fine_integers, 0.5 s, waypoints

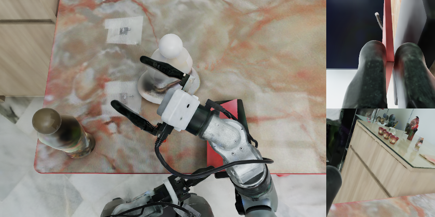R 299 -7 626, 59 80 11, 74 -59 33, 77. L 176 -150 369, 34 -94 -2, -2 2 -100, 5. Camera 100 -35 1041, 34 -4 -94, -13 -99 -1
29942,-748,62573,-14869,-10986,-19630,7734,17608,-15045,36914,-3711,20578,-20172,458

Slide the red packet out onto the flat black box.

30757,-4467,64237,-14643,-10378,-20676,7800,17562,-15028,36771,-3724,20620,-20145,0
